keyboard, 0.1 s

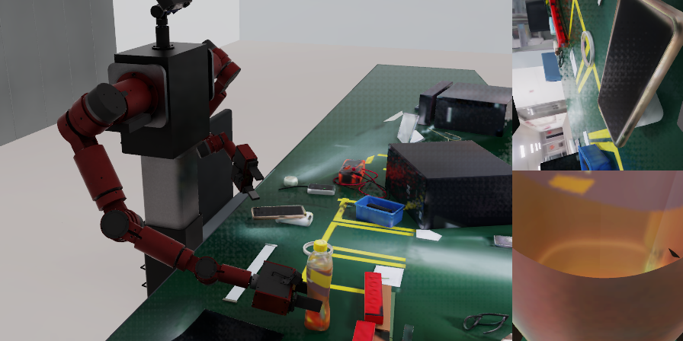R 145 791 1271, 97 21 -15, -15 0 -99, 52. L 1 765 1932, 43 35 -83, -16 94 31, 78. Camera 866, 0 34 94, 100 0 0

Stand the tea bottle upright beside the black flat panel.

R> z26 L> d1 f5 s2
